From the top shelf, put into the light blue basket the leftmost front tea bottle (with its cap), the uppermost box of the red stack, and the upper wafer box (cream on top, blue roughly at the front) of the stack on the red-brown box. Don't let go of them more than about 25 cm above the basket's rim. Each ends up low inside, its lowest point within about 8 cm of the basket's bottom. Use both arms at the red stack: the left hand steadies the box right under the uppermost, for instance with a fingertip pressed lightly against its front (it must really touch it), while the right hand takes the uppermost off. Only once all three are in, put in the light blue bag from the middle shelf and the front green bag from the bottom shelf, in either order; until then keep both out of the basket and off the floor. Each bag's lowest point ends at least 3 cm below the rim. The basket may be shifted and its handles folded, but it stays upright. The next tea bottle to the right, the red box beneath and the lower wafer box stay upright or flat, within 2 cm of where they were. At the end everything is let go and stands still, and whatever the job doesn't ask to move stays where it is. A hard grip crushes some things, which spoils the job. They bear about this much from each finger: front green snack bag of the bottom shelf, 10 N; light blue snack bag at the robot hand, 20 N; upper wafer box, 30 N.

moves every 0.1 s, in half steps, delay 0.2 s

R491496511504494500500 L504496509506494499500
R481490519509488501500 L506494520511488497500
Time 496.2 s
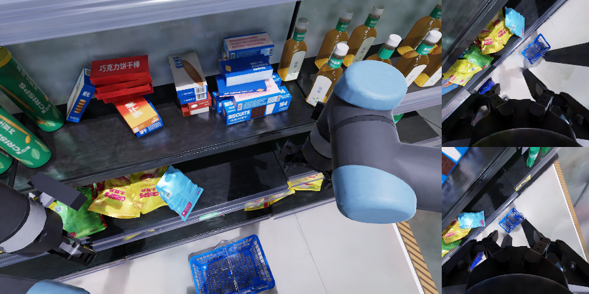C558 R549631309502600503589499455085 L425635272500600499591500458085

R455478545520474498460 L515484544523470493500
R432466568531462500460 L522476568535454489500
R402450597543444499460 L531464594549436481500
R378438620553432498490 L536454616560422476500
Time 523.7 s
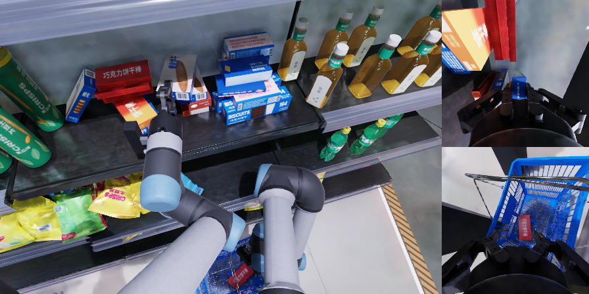C558 R534844282484589457441526576084 L466613364494500600500400500025

R500474507
R500486507
R500492507
R500494507
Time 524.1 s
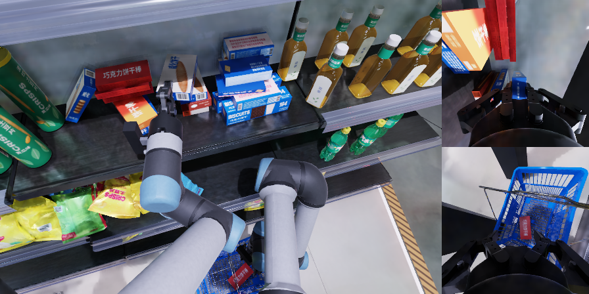C558 R534839282484589457441526576084 L466613364494500600500400500025

R500496507
R500498504
hold
hold
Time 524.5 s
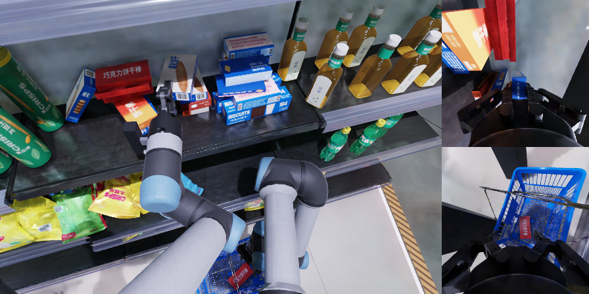C558 R534838282484589457441526576084 L466613364494500600500400500025

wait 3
R503486499501508503500 L500498486499508497500
R506474501500514507500 L500498469500516496500
R514436508504530517477 L501496426499536490500
R521402515505546526477 L501494388500552486500
R531358529508562533477 L508502343497568482500
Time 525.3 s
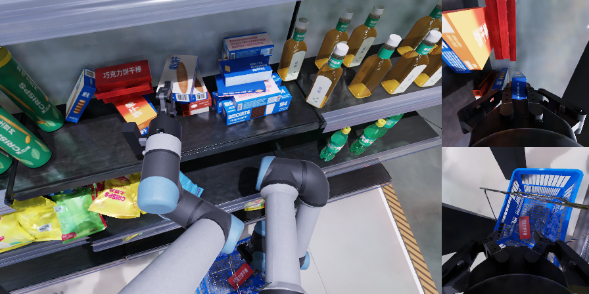C558 R535835283479589459444524580084 L467613360501501600498400501025

R541326540509574539490 L514510311494580480500
R548304551508576536490 L524532294487586480500
R553292559508576533500 L533552287483588482500
R553290563505570526500 L542578295476584485500
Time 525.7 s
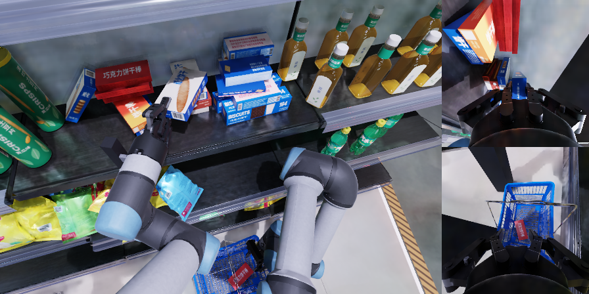C558 R538819286459586469463516591061 L468614344528501596492400503025

R552292568503564521500 L550596305470578488500
R549296568502558515500 L556620326464570494500
R548300567500554512500 L559636344459564498500
R547302569497550508500 L561656368455554500500
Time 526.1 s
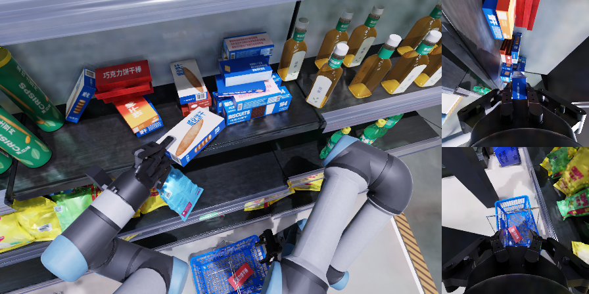C558 R544794294444581485489511599061 L473624320559508580490402517025

R544302570497548505500 L561672387450546504500
R544302570498546503500 L559686409448536508500
R541302570499546502500 L556698424446528511500
R541302570500546500500 L554708439445520517500
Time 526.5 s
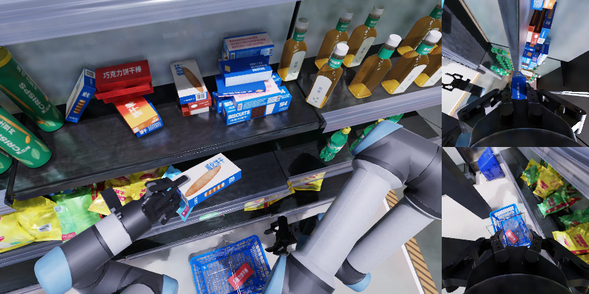C558 R550770303439579496509511599061 L481642305575522563497407537025

R539300569501546498500 L552716450444514522500
R539300569502546497500 L550722458444508526500
R539300569502546497500 L545726465444504529500
R539300566505546496500 L538726465444498533500
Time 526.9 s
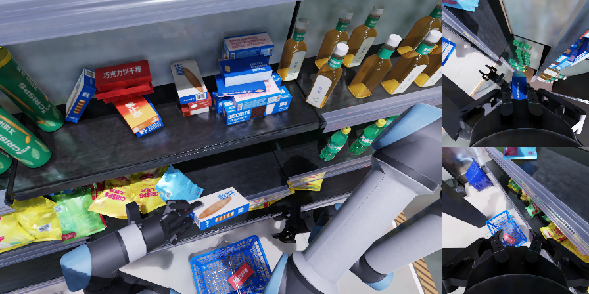C558 R555746312440580508528511595061 L487667299577540549507418557025

R537300565505546496500 L533728466445494536500
R538298564508546495500 L527726465445488539500
R536298563508546495500 L519724465448484543500
R538296561510544495500 L513724463449482544500
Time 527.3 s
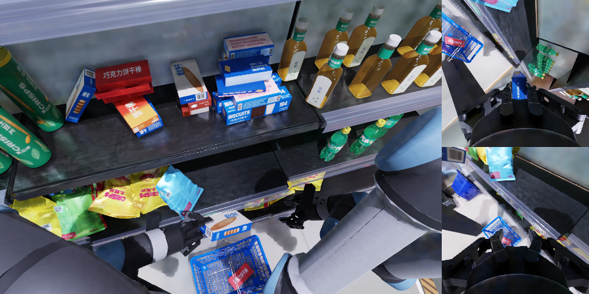C558 R560721321444580521546509589061 L492694295570561538516435574025

R538294561512544496500 L506722464450480547500
R538292561512544496500 L500726462449478548500
R537292558512544496500 L494728461449478551500
R537290558513544498500 L486732458448476550500
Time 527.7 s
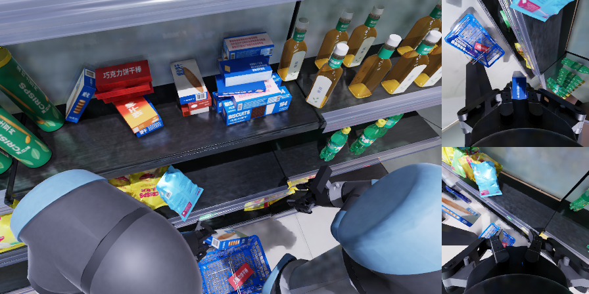C558 R565697329451580534561504579061 L494721291554579528520456587025

R537290558513542498500 L480736457447476552500
R534288559514540500500 L471734456446474549500
R533288561513538501500 L466732456446474549500
R530290561513536501500 L461726457445472546500
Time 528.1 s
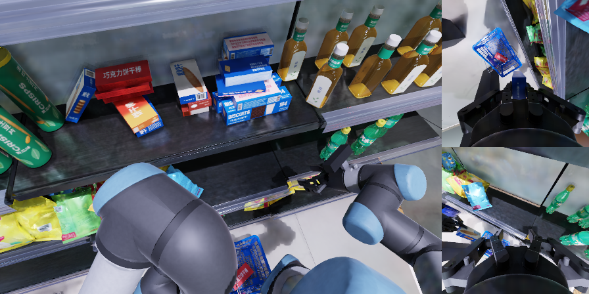C558 R569672336460579546575499567061 L492749287534593513517480596025

R529290563512534503500 L460722459445472543500
R527294566514532504500 L460716459444470541500
R525294570513532506500 L460712461444470538500
R524294576515530507500 L463714461441466534500
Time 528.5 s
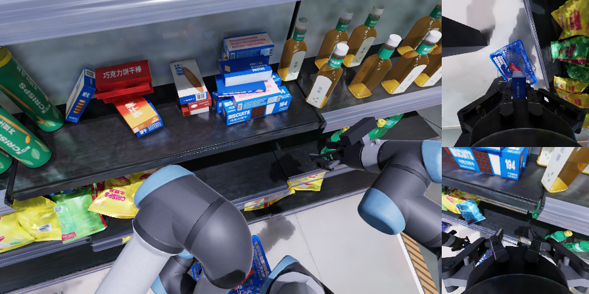C558 R573647344467576556584496554061 L488776282516599494508505600025

R522294582514530508500 L466718460441462531500
R519292587514530508500 L474712463443460528500
R517292593514530511500 L478704463444460526500
R514308591513528510500 L486666470454466521500
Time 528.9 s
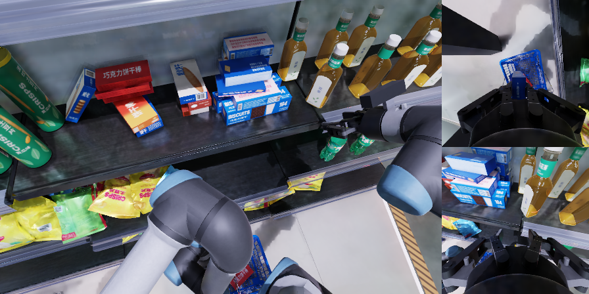C558 R576622353473571564590496543061 L484802278504596471491529595025

R512324587511526512500 L490632475463472517500
R510360572510522511500 L493586481477480511500
R507392556508516510500 L496552488486488508500
R505432538506512506500 L495528492492492505500
